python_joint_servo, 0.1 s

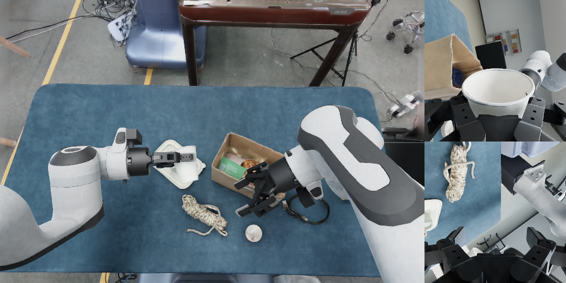R joints -14 -6 6 -140 47 93 35, 356 -115 250, -34 77 -53, -82 3 58, 85. L joints 11 7 -11 -143 -92 99 27, 458 13 252, 11 -99 -9, -21 -11 97, 63. Camera 252 -42 870, 39 -1 -92, 2 -100 1
right.servo_j([-0.236, -0.098, 0.104, -2.445, 0.817, 1.622, 0.610])
right.gripper.move(0.085)
left.servo_j([0.188, 0.115, -0.184, -2.490, -1.604, 1.721, 0.464])
left.gripper.move(0.063)

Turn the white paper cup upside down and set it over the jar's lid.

right.servo_j([-0.245, -0.043, 0.093, -2.415, 0.894, 1.556, 0.748])
left.servo_j([0.176, 0.099, -0.203, -2.515, -1.607, 1.651, 0.322])
